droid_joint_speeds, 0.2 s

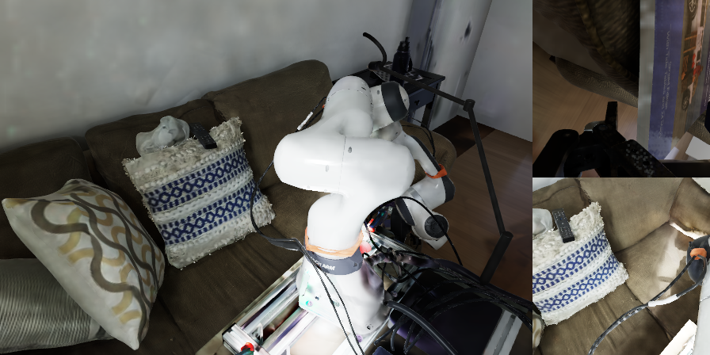R joints -60 83 -31 -96 152 124 -59, 637 29 194, 65 39 -65, 49 44 75, 70. Camera -522 -296 1158, 60 56 -57, 69 -73 0

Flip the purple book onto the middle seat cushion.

[-0.16, 0.06, 0.13, 0.27, -0.07, 0.17, -0.05, 0.21]
